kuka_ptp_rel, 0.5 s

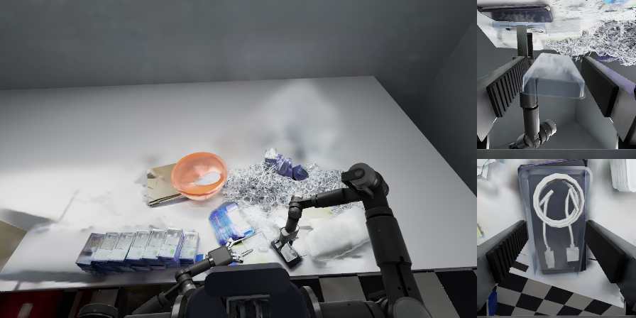R joints 6 83 -46 -83 106 47 44, 404 -239 46, -1 -1 -100, 40 -91 0, 61. L joints -81 -77 148 -111 -13 19 -166, 396 -44 119, 44 -87 -22, 89 45 -1, 58. Camera -88 20 1280, 67 -3 -74, -6 -100 -1

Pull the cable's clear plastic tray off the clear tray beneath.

R: PTP_REL {A1 -0.38, A2 0.53, A3 -0.32, A4 -0.36, A5 -1.62, A6 -0.58, A7 -3.18}
R: GRIP(50.5)
L: GRIP(42.3)
